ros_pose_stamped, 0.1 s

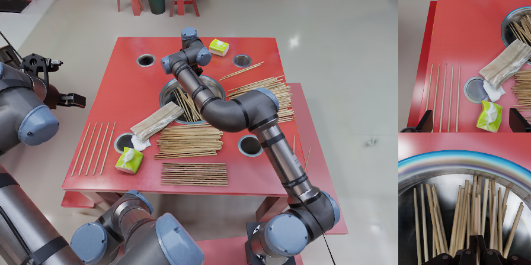R 844 -24 35, 0 0 -100, 31 -95 0, 6. L 378 361 419, 47 -1 -88, -2 -100 0, 88. Camera -116 -46 989, 54 -1 -84, -4 -100 -2
right_pose: {position: {x: 0.8444, y: -0.0241, z: 0.0348}, orientation: {x: 0.987, y: 0.159, z: -0.002, w: 0.001}}
right_gripper: {position: 0.0058}
left_pose: {position: {x: 0.3780, y: 0.3606, z: 0.4191}, orientation: {x: 0.969, y: -0.012, z: 0.245, w: 0.002}}
left_gripper: {position: 0.0875}

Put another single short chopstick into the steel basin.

right_pose: {position: {x: 0.8445, y: -0.0231, z: 0.0332}, orientation: {x: 0.987, y: 0.159, z: -0.002, w: 0.001}}
right_gripper: {position: 0.0000}
left_gripper: {position: 0.0876}
